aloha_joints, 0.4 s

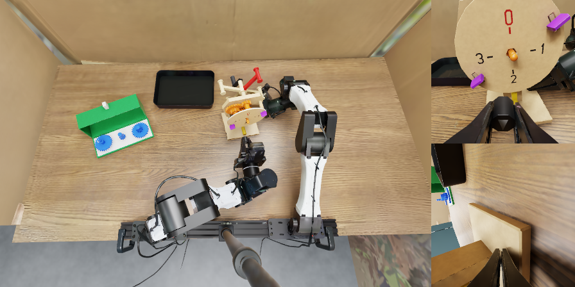R joints -1 149 117 -66 -57 -9, 469 -116 24, -5 83 -55, 5 -55 -84, 0. L joints -68 114 51 42 -73 -13, 300 -70 136, 99 10 -11, 8 -99 -13, 20. Camera 33 34 893, 33 1 -94, -1 -100 -1
[-1.193, 1.990, 0.891, 0.736, -1.275, -0.227, 0.22, -0.017, 2.595, 2.046, -1.158, -0.990, -0.157, 0.00]

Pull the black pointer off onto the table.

[-1.200, 1.671, 0.802, 0.132, -0.986, -0.764, 0.10, -0.017, 2.628, 2.039, -1.159, -0.905, -0.158, 0.00]
